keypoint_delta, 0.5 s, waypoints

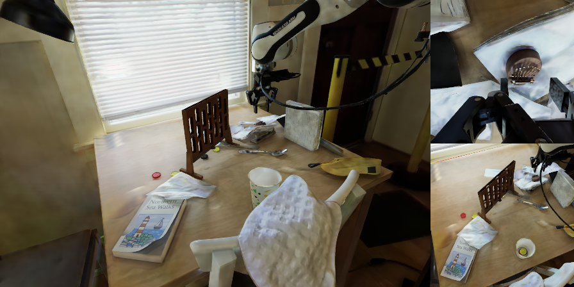R 182 382 1003, 1 100 -1, -96 1 -26, 51. Camera 501, -3 47 88, 100 6 0

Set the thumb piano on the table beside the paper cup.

R498563503521500506475499493
